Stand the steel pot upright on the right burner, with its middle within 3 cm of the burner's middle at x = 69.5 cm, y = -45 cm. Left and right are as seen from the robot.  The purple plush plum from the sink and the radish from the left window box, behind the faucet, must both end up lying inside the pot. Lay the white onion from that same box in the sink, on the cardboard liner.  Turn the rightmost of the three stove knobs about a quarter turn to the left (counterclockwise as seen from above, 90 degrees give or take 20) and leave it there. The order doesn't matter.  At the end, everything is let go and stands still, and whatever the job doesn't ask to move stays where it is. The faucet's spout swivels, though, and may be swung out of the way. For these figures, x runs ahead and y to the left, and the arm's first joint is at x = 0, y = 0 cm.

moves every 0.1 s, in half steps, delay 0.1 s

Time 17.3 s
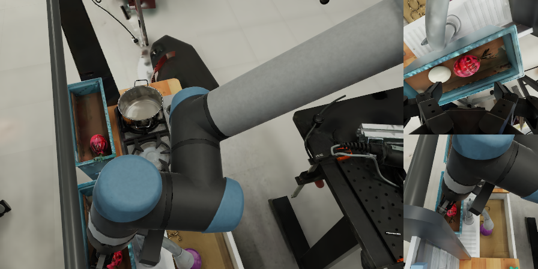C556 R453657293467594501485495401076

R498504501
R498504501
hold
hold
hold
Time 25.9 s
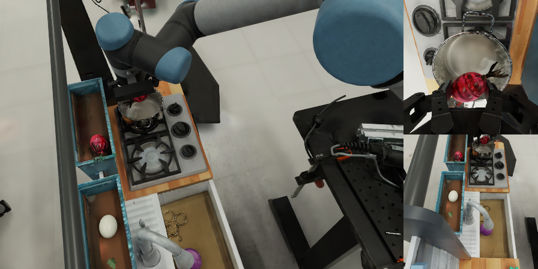C556 R456680405501597526403507475047

R500530503
R500528503
R500530500
R498530501
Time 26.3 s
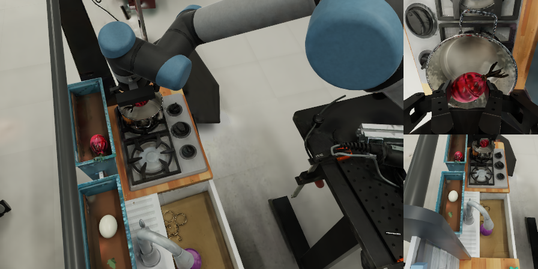C556 R456686405501597526403507475047

R498526501
R498522501
R498514501
R498510501
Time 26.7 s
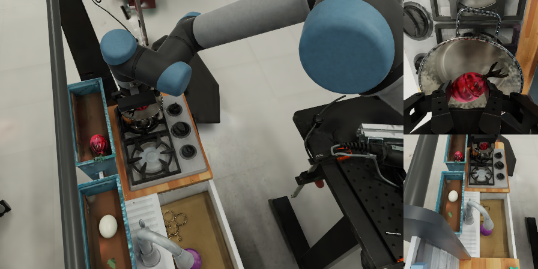C556 R456690405501597526403508475047

R498504501500500500514
R498502501500500500512
R498500501500500500512
R500500500500498500509
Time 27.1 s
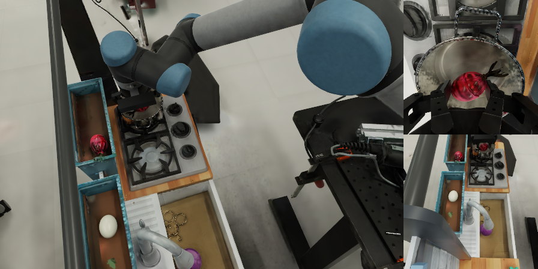C556 R456690405501597526403508475059

R500488500
R502476499
R502450499
R503436498
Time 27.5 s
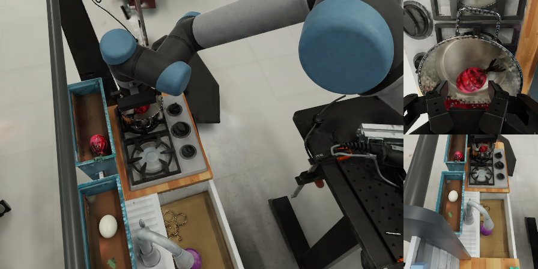C556 R456687405501597526404508474059

R511416489498494501500
R521410481498488501500
R538406468498476504500
R546410462498468504500
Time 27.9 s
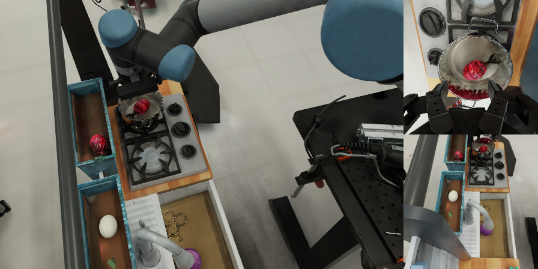C556 R459672403499597525406507468059

R553412454498462504500
R551410455498462504500
R545426463498470504500
R535440470498476504500
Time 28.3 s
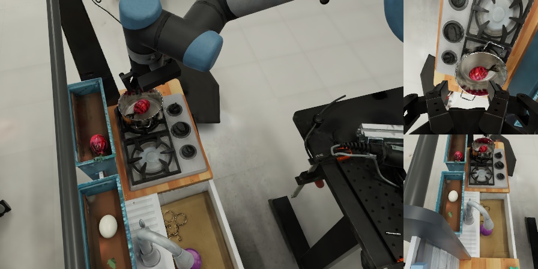C556 R469658395491597522415504447059

R517468487500488503500
R508484494
R502496499
R502496499
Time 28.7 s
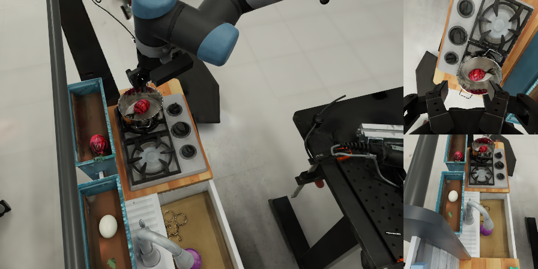C556 R471654393489597521418503443059

R502496499
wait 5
R489502479499492498500
R463506422496472501500
R428512341495442504500
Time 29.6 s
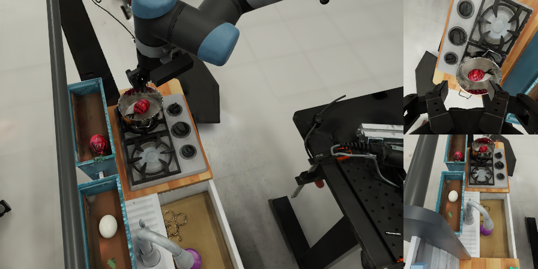C556 R469654389488597520421503438059

R408516266492418506500
R405518217493402508500
R424516198493398510500
R457512303496434508500
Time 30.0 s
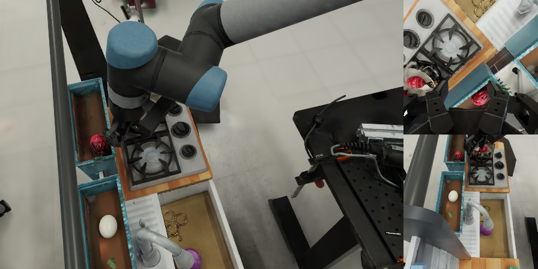C556 R454656342476597505467496406059

R473510321496442508500
R481510341498448507500
R484510335498446507500
R494506424500476503500
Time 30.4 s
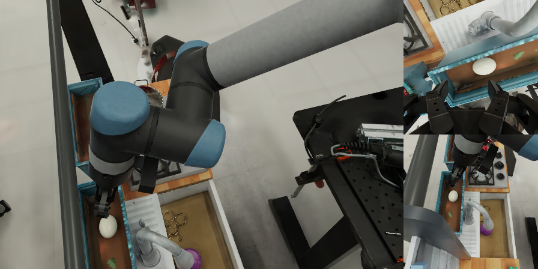C556 R450657310471595493503494400059

R497504480500494500500
R496504498
R496504498
R499504498
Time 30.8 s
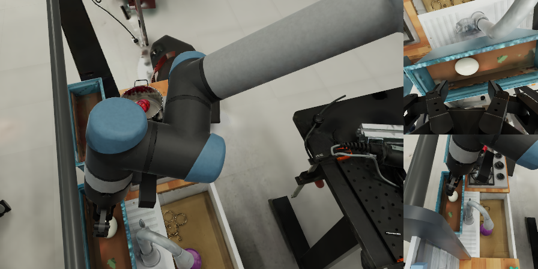C556 R450657309471595493504494400059

R499506498
R499504498
hold
hold
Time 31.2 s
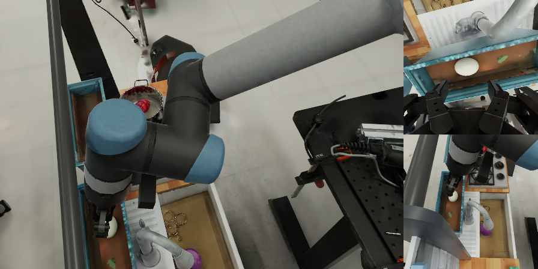C556 R450657309471596493504494400059

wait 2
R501512502497504500500
R501522504497510500500
R501530504499510498500
R500532503499506498500
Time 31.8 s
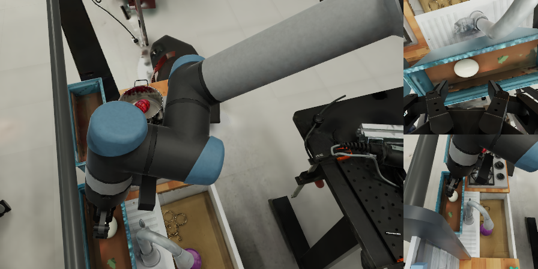C556 R449660309471595493500493400059

R498532501
R497530500499502498500
R498530501502502493500
R498530501504502489500
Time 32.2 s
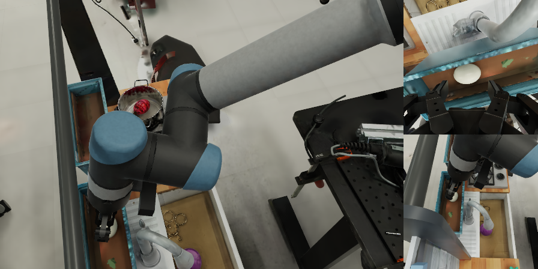C556 R449666309473596493499492400059

R499530498505500481500
R499530498506500478500
R499526498507500477500
R500524500507500480500
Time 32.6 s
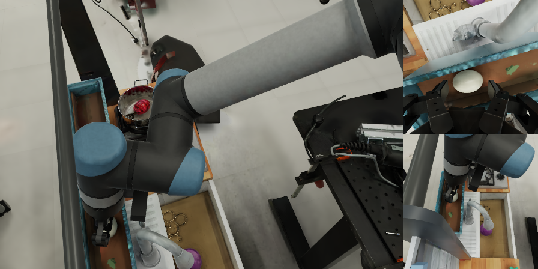C556 R449671309485599497499496400059

R500514500505500484500
R500510500501500489500
R500504500501500494460
R500504500502500499460
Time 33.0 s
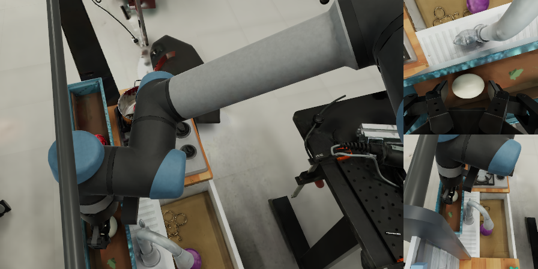C556 R449673309493600499499499400059

R501502502500502500460
R501502502500502500460
R503500500500502500460
R503500500500502500460
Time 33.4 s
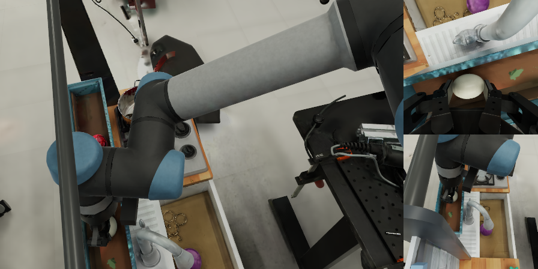C556 R449673308493600499498499400045

R503496500498500504490
R501492502496500508490
R502482503495500516490
R501476504494500522490
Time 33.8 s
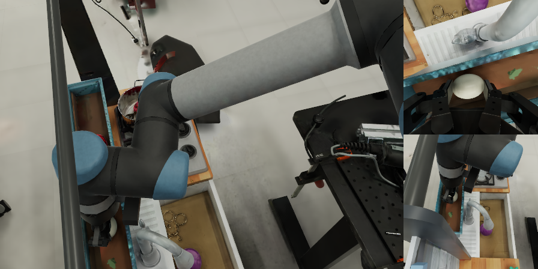C556 R449673308489599497499497400045

R504454505494500528490
R502436506490500530490
R516412511493500520490
R527402515497500510490
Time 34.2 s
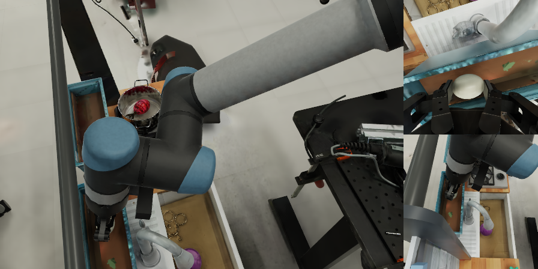C556 R450663309472596492500492400045

R546400520
R560406522
R570410525
R571410523
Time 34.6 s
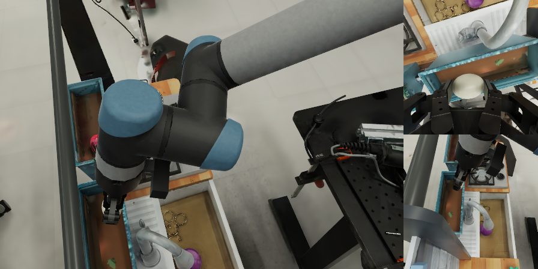C556 R459646312472596493500493400045

R559426520
R546440517
R524468512
R512484506
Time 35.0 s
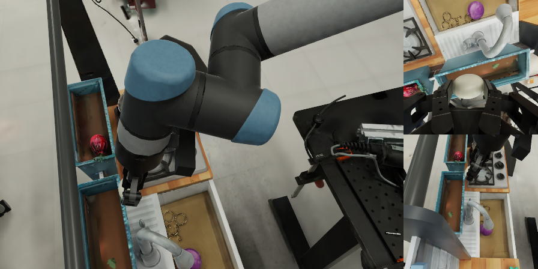C556 R468635315472596493500493400045

R504498502
R504498502
R504498502
R502498503
hold
R503538508499506496490
R519638521499516486490
R549764538500532474490
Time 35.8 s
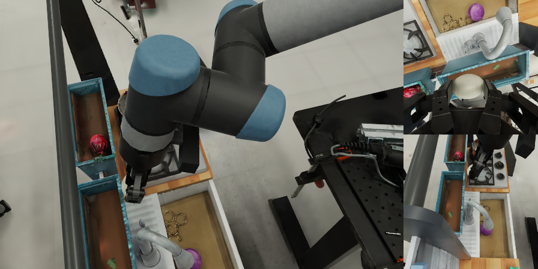C556 R469642316474596493496492400045

R545714529500524480490
R576746530502530476490
R609764530504532472490
R599732527503528475490
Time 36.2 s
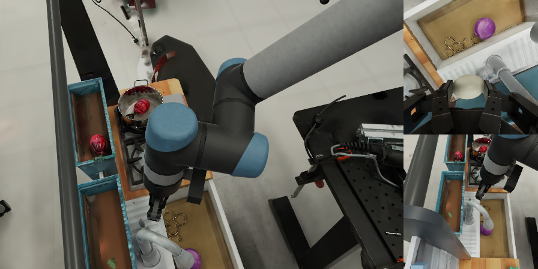C556 R485696322491600499473496404045

R597678518503522480490
R573618512502516486490
R563600510501514489490
R515526503
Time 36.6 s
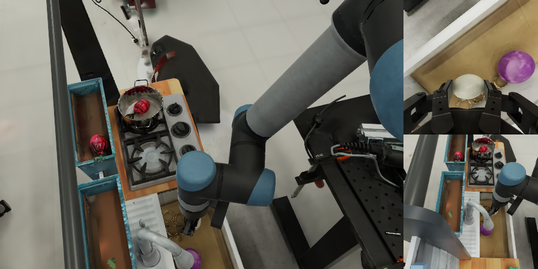C556 R497716324499600500464500407045

R503504500
R503504500
R503504500
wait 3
R501512502
R502522503
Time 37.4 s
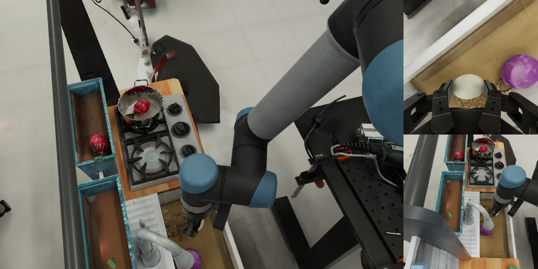C556 R497716324499600500464500407045

R502528503
R501528504
R498528504
R498528504
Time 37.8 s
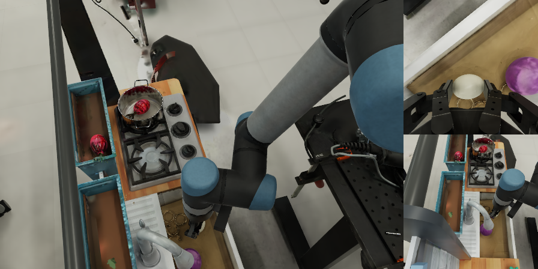C556 R498722325499600500464500407045

R497524502
R498520504
R497514502
R497510502
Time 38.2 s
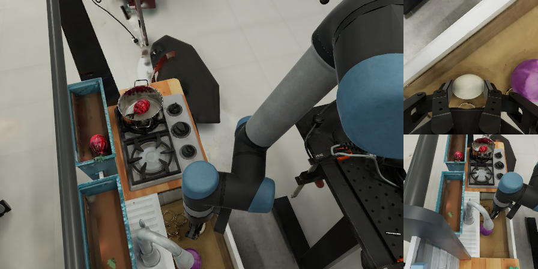C556 R498726325499600500464500407045

R496504501500498500516
R496500501500498500516
R496498501500500500516
R497498500501500502513
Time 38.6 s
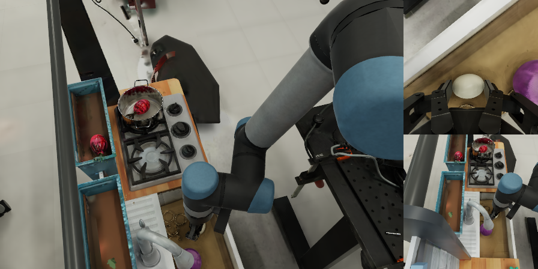C556 R498726325500600500465500407060

R497490500
R497482500
R498466497
R496456495
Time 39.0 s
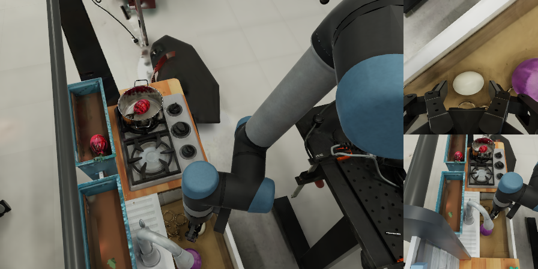C556 R497724325499600500465500406061

R498452494500500500523
R498456494500500500523
R501472494500500500523
R502486496500500500511
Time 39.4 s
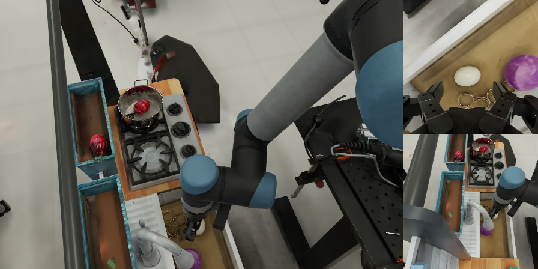C556 R497717325499600500464500407084

R502496496
R500496497
R500496497
R500496497
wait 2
